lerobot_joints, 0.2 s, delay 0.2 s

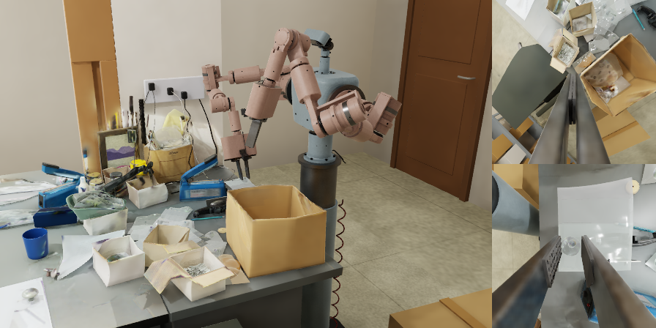R joints -9 68 1 -106 87 69 -12, 295 -120 143, -5 36 -93, 100 8 -3, 24. L joints -28 55 138 91 75 135 -23, 457 386 464, 30 -3 -95, -66 -73 -18, 0. Camera 942 1678 899, -32 -88 -34, -94 34 0
{"right_j1.pos": -9.4, "right_j2.pos": 67.9, "right_j3.pos": 0.8, "right_j4.pos": -105.5, "right_j5.pos": 86.7, "right_j6.pos": 69.1, "right_j7.pos": -12.0, "right_grip.pos": 29, "left_j1.pos": -27.6, "left_j2.pos": 55.0, "left_j3.pos": 137.5, "left_j4.pos": 91.3, "left_j5.pos": 75.2, "left_j6.pos": 135.5, "left_j7.pos": -23.2, "left_grip.pos": 0}

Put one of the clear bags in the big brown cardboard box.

{"right_j1.pos": 2.3, "right_j2.pos": 67.3, "right_j3.pos": -17.7, "right_j4.pos": -107.1, "right_j5.pos": 101.3, "right_j6.pos": 58.0, "right_j7.pos": -23.7, "right_grip.pos": 0, "left_j1.pos": -27.6, "left_j2.pos": 55.0, "left_j3.pos": 137.5, "left_j4.pos": 91.3, "left_j5.pos": 75.2, "left_j6.pos": 135.5, "left_j7.pos": -23.2, "left_grip.pos": 0}
